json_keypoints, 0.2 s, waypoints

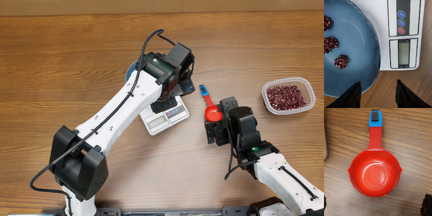R 292 -163 63, 61 19 -77, 28 -96 -1, 88. L 340 34 154, 18 8 -98, -91 -36 -19, 32. Camera 40 11 904, 34 1 -94, -1 -100 -2
{"right": {"points": [219.4, -185.5, 156.0, 277.1, -111.4, 63.9, 307.4, -215.1, 62.8]}, "left": {"points": [318.4, 24.4, 271.8, 315.7, 24.6, 149.0, 363.5, 43.6, 159.2]}}

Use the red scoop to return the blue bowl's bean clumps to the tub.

{"right": {"points": [235.3, -180.0, 143.5, 293.0, -105.3, 51.4, 323.7, -210.1, 50.4]}, "left": {"points": [323.8, 14.4, 253.8, 321.7, 16.3, 131.1, 368.7, 35.2, 141.5]}}
